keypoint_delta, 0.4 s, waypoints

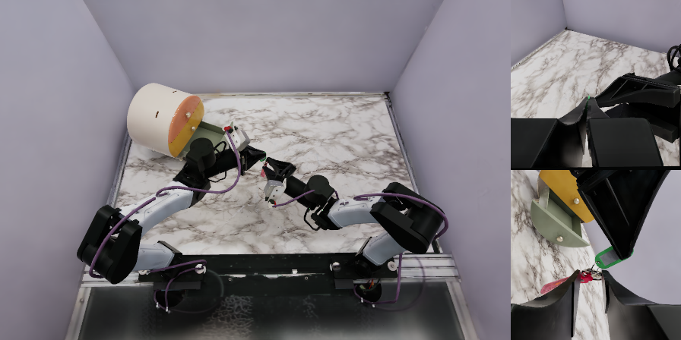R 38 759 454, -83 -7 55, 35 -84 42, 30. L 17 705 462, 90 2 44, 44 -2 -90, 2. Camera 954, 0 87 50, 100 0 0

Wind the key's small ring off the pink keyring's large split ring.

R493503496499495494488509484 L500499499495499511498498502
